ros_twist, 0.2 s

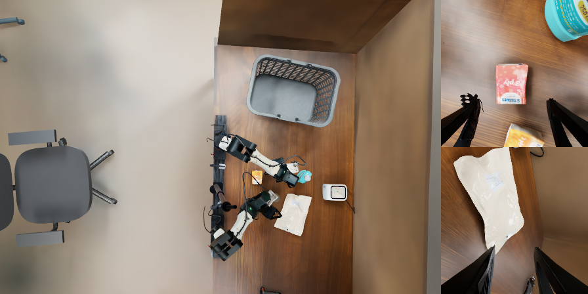R 316 -128 106, 82 -31 -48, 38 -33 87, 46. L 329 113 91, 24 8 -97, 28 -96 -1, 82. Camera -56 186 2009, 3 2 -100, 100 3 3

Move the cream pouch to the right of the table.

right_twist: {linear: {x: 0.000, y: 0.007, z: -0.119}, angular: {x: 0.05, y: -0.06, z: 0.10}}
right_gripper: {position: 0.045}
left_twist: {linear: {x: 0.000, y: 0.000, z: 0.000}, angular: {x: 0.00, y: 0.00, z: 0.00}}
left_gripper: {position: 0.082}
